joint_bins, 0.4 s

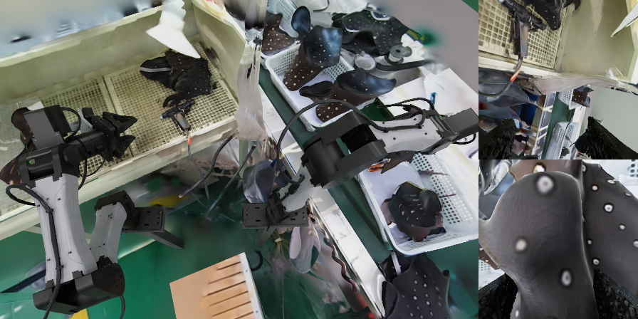R joints -73 98 79 -43 -33 9, 205 -598 232, 63 -23 -74, -77 -33 -55, 64. L joints 18 35 48 -60 44 -51, 192 168 305, 67 -51 -54, 40 -36 84, 60. Camera -174 -110 880, 42 -1 -91, -4 -100 0

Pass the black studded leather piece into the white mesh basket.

125 141 119 147 133 136 77 133 123 122 132 126 94 162
